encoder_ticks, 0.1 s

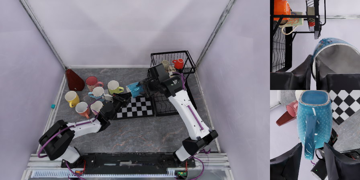R joints 28 94 112 -70 -3 89, 328 -72 323, 51 34 -79, -68 -39 -61, 42. L joints -44 91 41 51 -16 -89, 350 -16 231, 88 -48 0, 0 0 100, 7. Camera -94 -40 981, 53 0 -85, 0 -100 0
2371,3116,3319,1249,2016,3066,42,1544,3087,2510,2629,1872,1030,7

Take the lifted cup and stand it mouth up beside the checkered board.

2365,3100,3386,1148,2017,3048,42,1544,3087,2510,2629,1872,1030,0
